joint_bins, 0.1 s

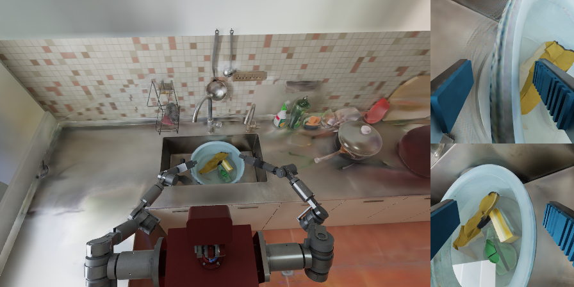R joints 143 -66 33 56 -112 31 30, 603 -237 208, 67 44 -60, 0 -81 -59, 74. L joints -121 -100 123 -45 -22 28 -34, 626 104 117, 59 -48 -65, 0 -81 59, 52. Camera -97 -2 1413, 56 -3 -83, -5 -100 1

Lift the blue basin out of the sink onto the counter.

128 128 128 128 128 128 128 255 128 128 128 128 128 128 128 85
